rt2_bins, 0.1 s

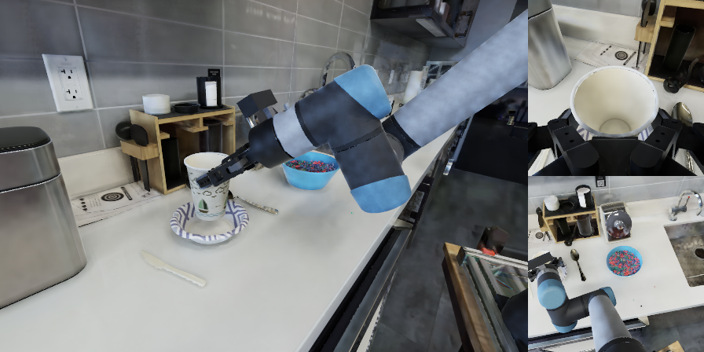R 615 114 283, 82 7 -57, 9 -100 0, 79. Camera 363 477 476, 36 -84 -41, -91 -41 5

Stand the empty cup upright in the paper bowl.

0 128 128 124 128 128 128 19
